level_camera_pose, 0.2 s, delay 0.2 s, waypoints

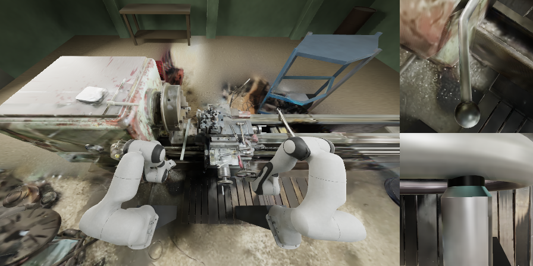R 488 1115 194, -9 100 -2, 100 9 -3, 9. L -321 1194 307, -5 100 7, 82 1 57, 7. Camera 962, 0 85 53, 100 0 0
R622779299491600498600509497009 L420798327495600507582501557007

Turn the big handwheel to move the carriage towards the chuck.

R608776298489599496599511499006 L420799327495600506582500557009
